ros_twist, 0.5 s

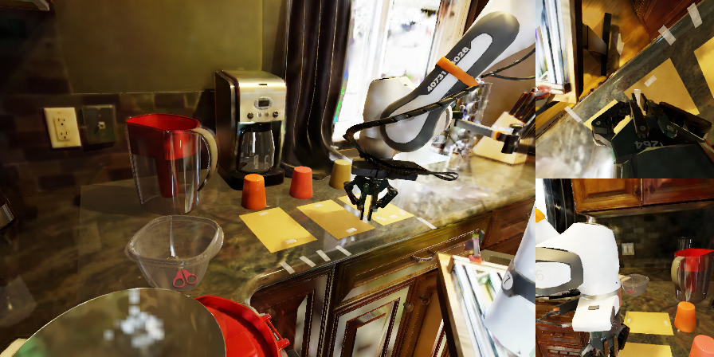R 321 -166 36, 0 -1 -100, 99 16 0, 13. Camera 326 593 416, 31 -87 -37, -94 -35 4

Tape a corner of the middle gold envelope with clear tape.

twist: {linear: {x: 0.000, y: 0.000, z: -0.016}, angular: {x: -0.01, y: -0.01, z: 0.01}}
gripper: {position: 0.000}
